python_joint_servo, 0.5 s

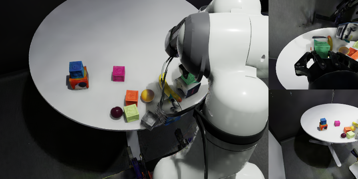R joints -24 16 -4 -133 4 149 -43, 459 -247 119, 0 1 -100, -19 98 1, 47. Camera -75 213 1025, 50 -19 -84, -35 -94 0
arm.servo_j([-0.414, 0.285, -0.077, -2.321, 0.072, 2.603, -0.746])
arm.gripper.move(0.047)

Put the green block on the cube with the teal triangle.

arm.servo_j([-0.417, 0.306, -0.073, -2.312, 0.074, 2.612, -0.749])
arm.gripper.move(0.080)
